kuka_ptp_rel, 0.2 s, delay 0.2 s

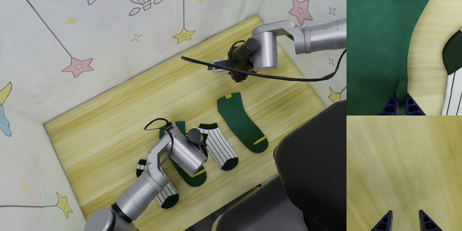R joints -67 -65 82 -98 -62 52 -96, 426 -254 60, 28 7 -96, 89 -40 23, 28. L joints -43 39 -62 -115 48 81 11, 235 42 30, 3 -20 -98, 3 -98 20, 9. Camera 177 166 1002, 22 -14 -97, -55 -83 0

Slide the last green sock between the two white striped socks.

R: GRIP(28.1)
L: PTP_REL {A1 1.17, A2 0.15, A3 -0.10, A4 -1.17, A5 -1.71, A6 0.08, A7 -1.91}
L: GRIP(0.0)
